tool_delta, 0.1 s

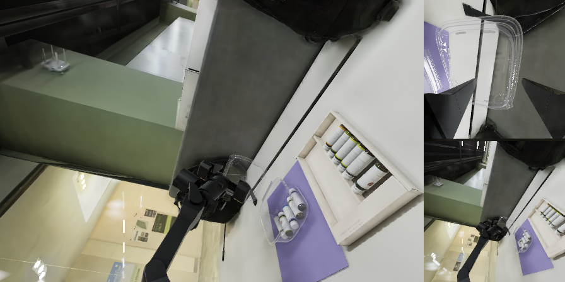R -405 195 583, -4 54 84, -5 -84 53, 85. Camera 390, -45 13 88, 29 96 0

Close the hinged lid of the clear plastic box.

R500493506499499501501
